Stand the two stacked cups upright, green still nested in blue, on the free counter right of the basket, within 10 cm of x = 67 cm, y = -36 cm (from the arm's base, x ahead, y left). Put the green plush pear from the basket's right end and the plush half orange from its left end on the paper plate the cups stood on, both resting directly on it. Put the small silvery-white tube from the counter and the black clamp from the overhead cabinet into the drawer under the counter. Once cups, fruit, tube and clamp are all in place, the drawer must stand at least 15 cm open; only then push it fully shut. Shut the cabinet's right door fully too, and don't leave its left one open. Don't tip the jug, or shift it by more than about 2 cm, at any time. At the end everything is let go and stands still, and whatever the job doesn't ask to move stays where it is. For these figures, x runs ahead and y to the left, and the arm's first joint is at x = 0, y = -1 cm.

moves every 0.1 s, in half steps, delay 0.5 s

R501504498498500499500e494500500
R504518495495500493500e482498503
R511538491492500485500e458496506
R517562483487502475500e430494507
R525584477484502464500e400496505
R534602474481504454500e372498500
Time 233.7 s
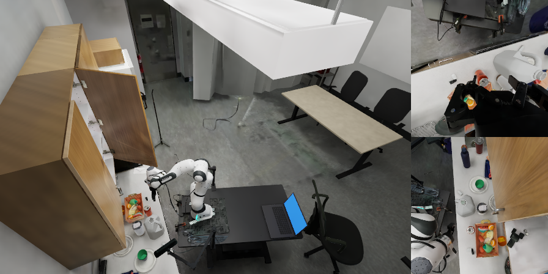C542 R379941519502596473513473405088e490835523

R540614479481504449500e348506488
R542620486485506444500e328516471
R545624497489508443500e316530452
R549624508495512439500e307546434
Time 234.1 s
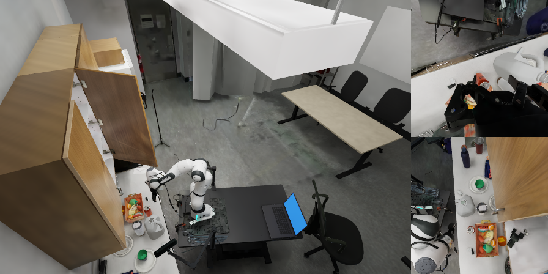C542 R382946518508595471510470405088e486835523

R550620522502514440500e309562414
R547610541509514444500e316580389
R538596557518512449500e330596366
R527582572526510456500e349612351
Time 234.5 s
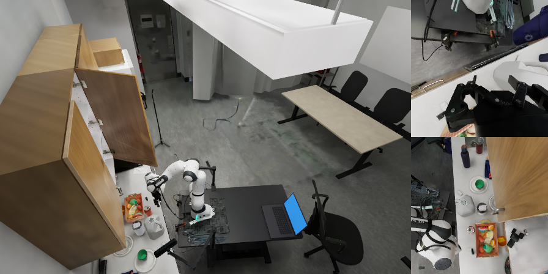C542 R390963515529588463498462408088e468836522

R512564583533508462500e371626338
R497546588539506471500e394638332
R482526590543502479500e421644329
R466506587543498487500e444650334
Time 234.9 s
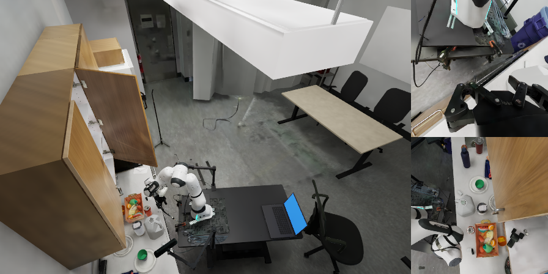C542 R401981517549577459480464409088e445842512

R453490578543494493500e466650342
R443476567541490499500e484648355
R440468553538486502500e497640370
R440464541534486503500e507630389
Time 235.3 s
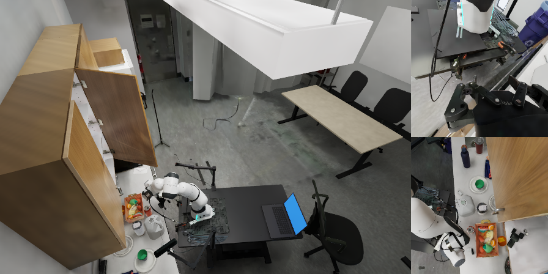C542 R406990527560572466468483407088e429856494

R445466529529486504500e511614409
R454470519523488504500e510596431
R467478513514492502500e507574453
R479486508508496499500e501550472
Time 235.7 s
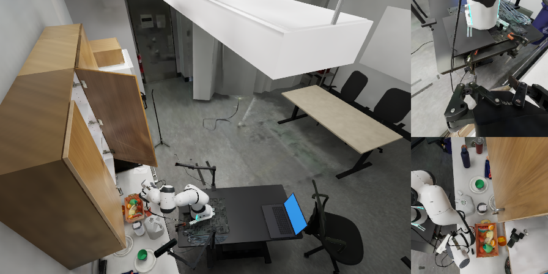C542 R400989538562576481468502405088e424872474

R488490505
R493494502
R494494498
R493492496
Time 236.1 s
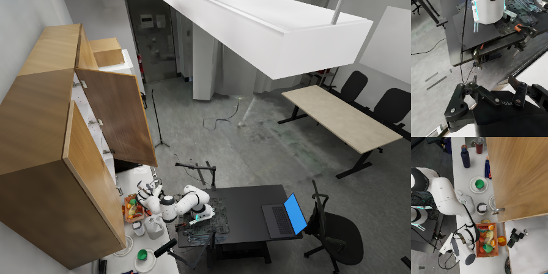C542 R393985541560580497474516405088e426885462

R492492493
R493494496
R494498498
hold
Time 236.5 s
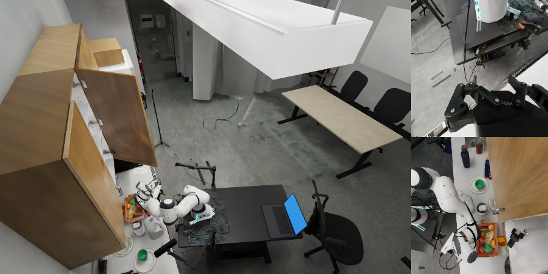C542 R392984543561579501476520405088e426890459

hold
R502506504499502504460
R503512505498504509460
R511532515494514522460
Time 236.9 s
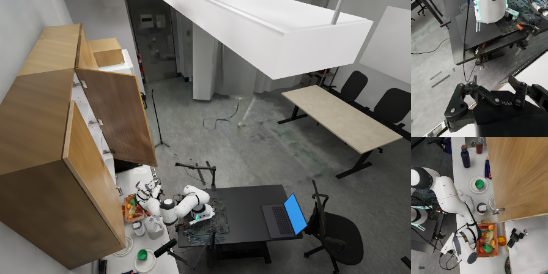C542 R391983542560580500475518405088e426890459

R519552524491522532463
R526566537488528540473
R531572543486530543483
R530576545483532544493
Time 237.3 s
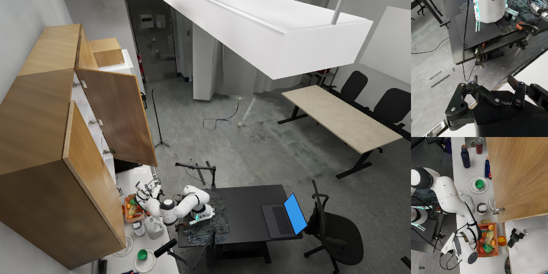C542 R391984542560580499475518405080e426891458

R527578542480532544500
R519576538477532544500
R512572537474532544500
R501568538472532544500
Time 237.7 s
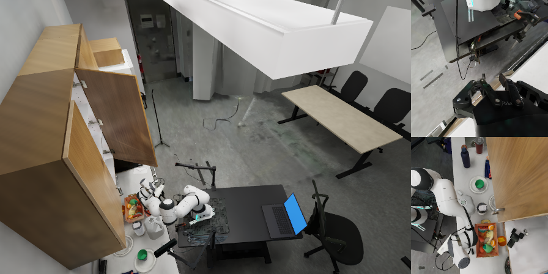C542 R391990545547588490464509407041e424891460

R491566540470530546500
R477562544469530545500
R468558546467528543500
R451552547464526541500
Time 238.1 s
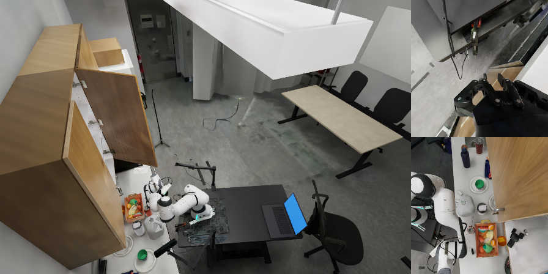C542 R394999553525594476450491414037e418891467

R439546548462524541500
R431536551460522537500
R429530557461520535500
R429524563458518532500
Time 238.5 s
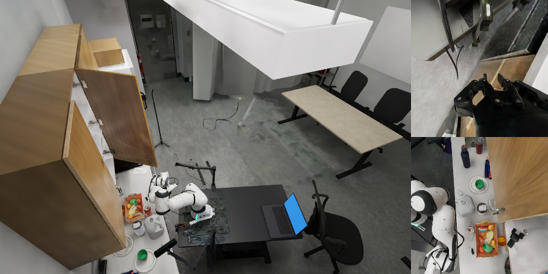C542 R394999562501592461442469425037e408891485

R432524565457518531500
R438524555455514527500
R446524543453512526500
R448528513450510523500
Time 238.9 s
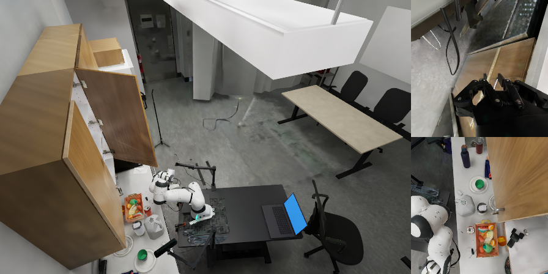C542 R387999570477581446443444440037e401894510

R448528489450510520500
R459526480463506512500
R464524471478502504500
R468518469489500498500
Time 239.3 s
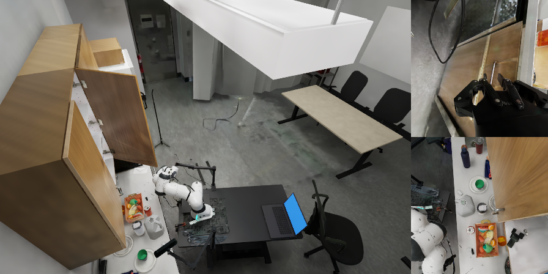C542 R378999580459562434450424459037e402900535

R467510468493500496500
R468506469494500495500
R474506472497502495500
R478510473498502493500
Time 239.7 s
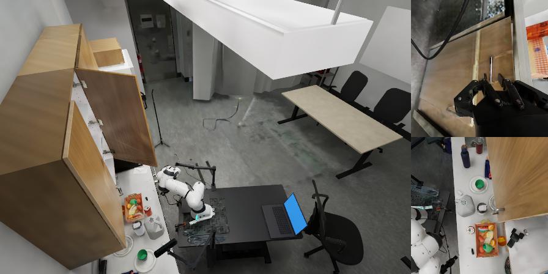C542 R373999581449541425459411479037e406910550

R480512474499502492500
R481514473499502492500
R484514478499502492500
R489512482499504492500
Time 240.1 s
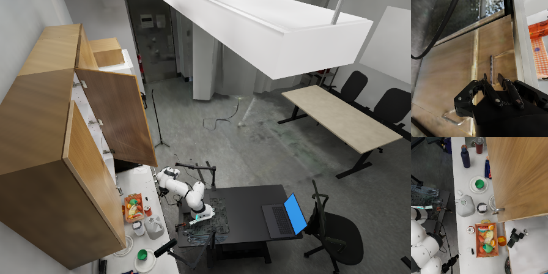C542 R370999578448538423461410482037e406912551

R491512486501504490500
R492510491501504490500
R492508491501504490500
R492508491501504490500
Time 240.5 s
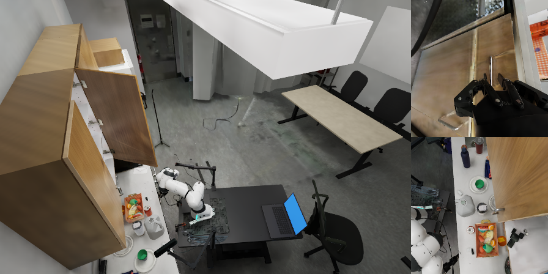C542 R368999576449537423462409482037e405912550

R494506489501502493500
R494502489
R495498493
R498496499
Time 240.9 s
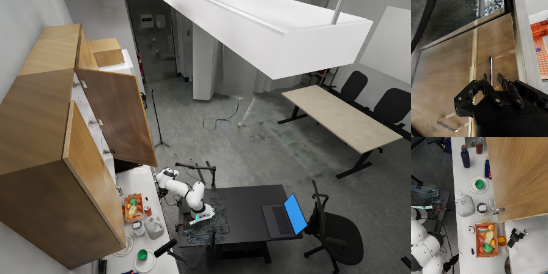C542 R368999575449537422462409483037e405913550

R500492503
R500492503
R500492503
R499494502
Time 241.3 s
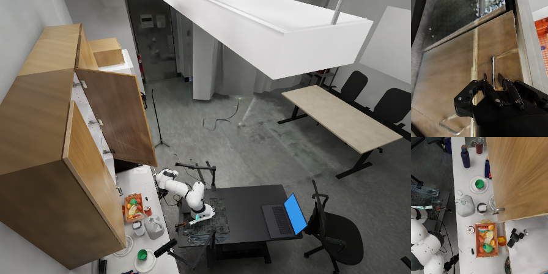C542 R367999574450539423458411482037e405913549

hold
hold
hold
R502502501500500500462
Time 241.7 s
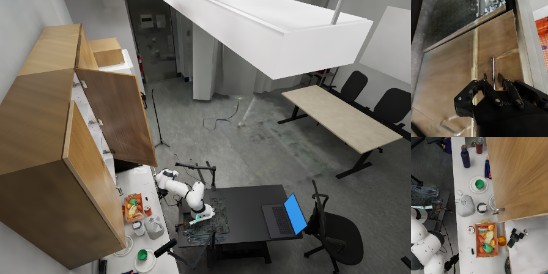C542 R367999574450539423458411482037e404912548

R502500501500500500462
R502500501500500500466
R502498501500500500476
R502498501500500500486
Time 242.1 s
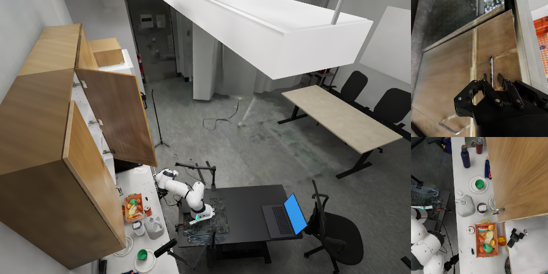C542 R367999574449539423458411483037e404911548

R500496500499500502491
R510498504501500498491
R517500507503500497491
R547500520505504491491
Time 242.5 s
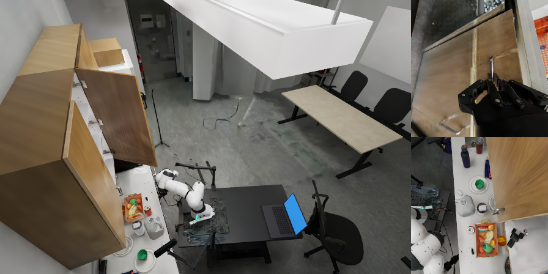C542 R367999574449539423458411483011e404911548

R574500531509506487491
R599500542513508482491
R615500548517506478491
R622502552520506475491
R621502550520506475491
R617502549520504475491
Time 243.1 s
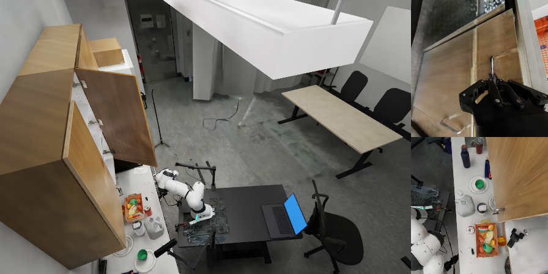C542 R368999574448540424457411483009e405911548

R611500547521504473491
R603500543520502475491
R580500533517502478491
R570500530514500481491
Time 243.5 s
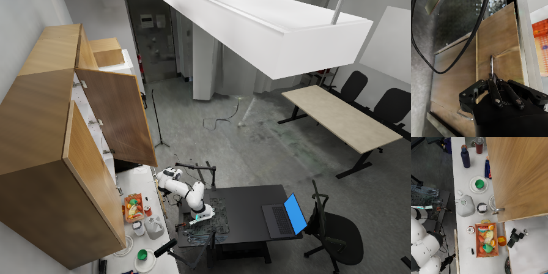C542 R381999580448547429449416481009e405909549

R563500526513500482491
R557500523512498484491
R554500523512498484491
R551500521510496485491
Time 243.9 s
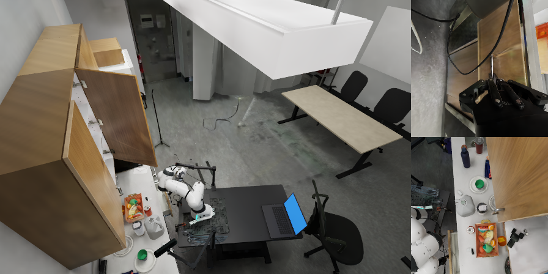C542 R395999586450556434441422478009e405907549

R547500520510496485491
R544500517509496487491
R541500517509496487491
R541500517509496487491
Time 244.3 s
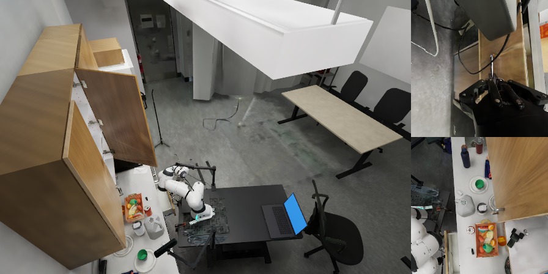C542 R401999588451561438437426477009e405906548

R541500517509496487491
R536500516508496488491
R531500514508494488491
R528500511506494490491
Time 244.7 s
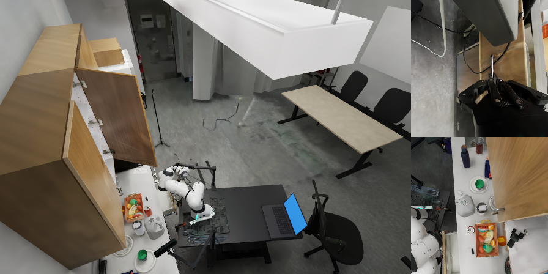C542 R405999590452564440435428476009e405906548

R523500510506494490491
R523500510506494490491
R523500510506494490491
R522500509505494491491
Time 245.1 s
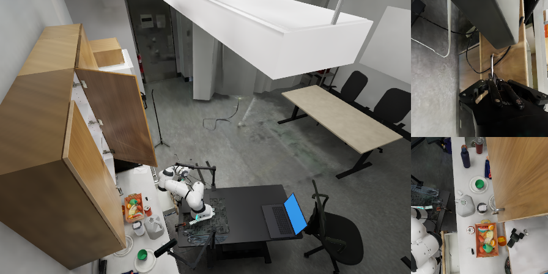C542 R407999591452565441434429475009e405906548

R516500506502496494491
R510498504
R504498501
hold
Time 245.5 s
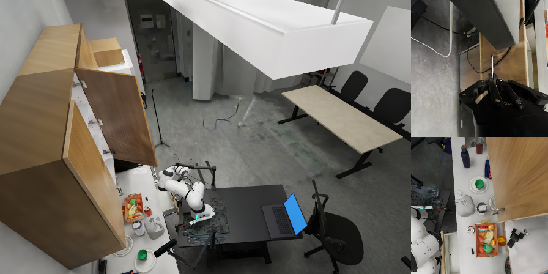C542 R408999591453566442433430474009e405906548

hold
R496498499
R494498498
R494498498
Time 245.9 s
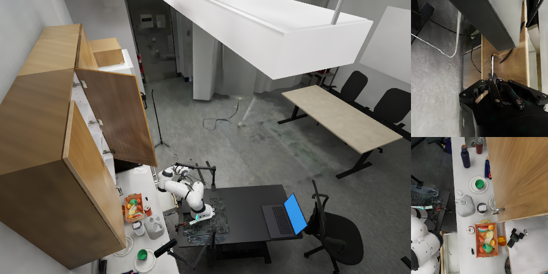C542 R411999592457569442431433472009e404906546

R494498498499500502515
R494498498499500502515
R494498498499500502515
R494502498499500502506
R517476496495496490500
R544450496493492481500
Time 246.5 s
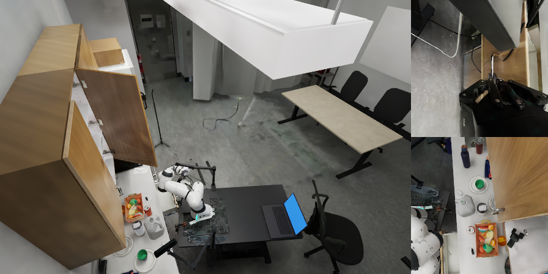C542 R411999592457570442431434471009e404906546

R540432490489488467500
R526424486490486457500
R489420467493488451500
R457418452497488446500
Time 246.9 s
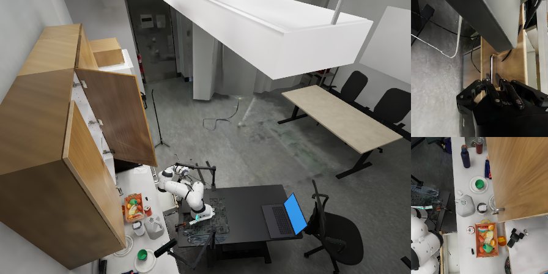C542 R412999592457569441431433472024e404906546

R428416437505492449500
R410412426511494451500
R413422426515498462500
R423434430515502471500
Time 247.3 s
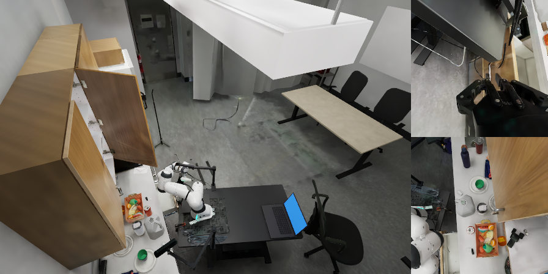C542 R419999591473571435423444470024e403905541

R437446439514506478500
R443454447516508482500
R443456450516508485500
R440456450518508486500
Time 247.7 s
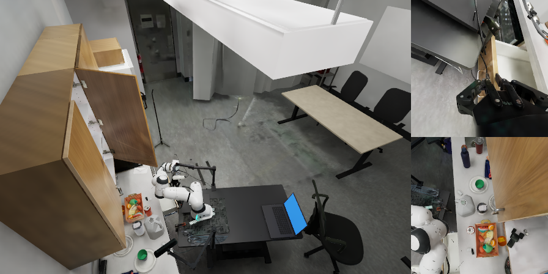C542 R409999583498576435413467464024e400901523

R437458445518508486500
R437458442520508486500
R438460440520508486500
R439460439521508489500
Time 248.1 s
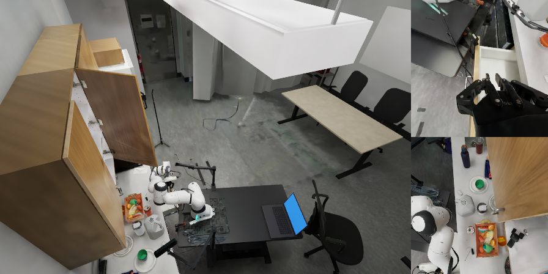C542 R398998573510580441410482461024e401897504

R441460437521510489500
R442462439519510490500
R445460438521510492500
R445458441521510492500
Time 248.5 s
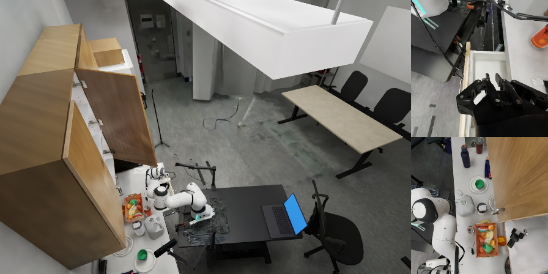C542 R389991565516584448408494462024e404895491

R444458443521510492500
R435444435522512493500
R427434428525514493500
R422416428525516496500
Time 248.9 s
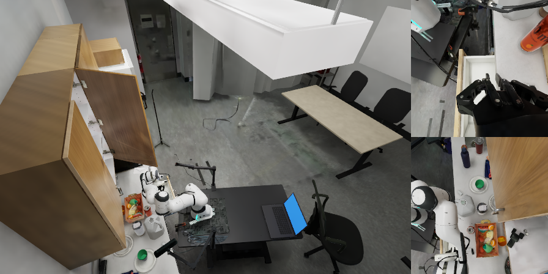C542 R380985554521587456407505464024e410893479

R423404430522518496500
R425386440518522500500
R428374452514524502500
R430362468506526505500
